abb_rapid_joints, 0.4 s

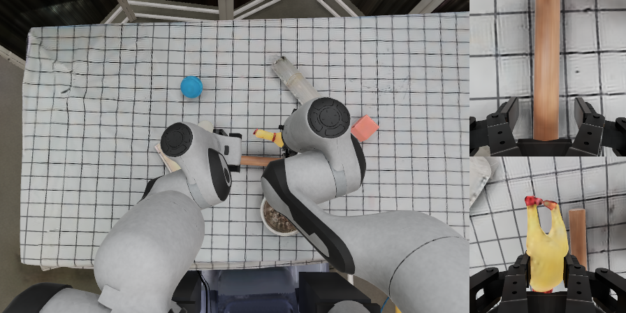R joints 8 11 11 -135 0 149 73, 492 -73 122, 3 5 -100, -99 16 -3, 29. L joints -12 21 -7 -139 -41 160 68, 453 86 25, -2 -27 -96, -100 5 0, 56. Camera 359 60 1004, 10 0 -99, 1 -100 0
T_ROB_R: MoveAbsJ [8.2,11.1,11.2,-135.5,-0.2,149.1,73.4], vmax, fine, tool0;
T_ROB_R: g_MoveTo 28.7;
T_ROB_L: MoveAbsJ [-11.8,21.4,-6.9,-139.4,-40.5,160.4,68.1], vmax, fine, tool0;
T_ROB_L: g_MoveTo 55.7;

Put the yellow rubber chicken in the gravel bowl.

T_ROB_R: MoveAbsJ [11.8,-10.9,15.3,-162.5,11.7,153.0,70.3], vmax, fine, tool0;
T_ROB_R: g_MoveTo 0.1;
T_ROB_L: g_MoveTo 56.0;
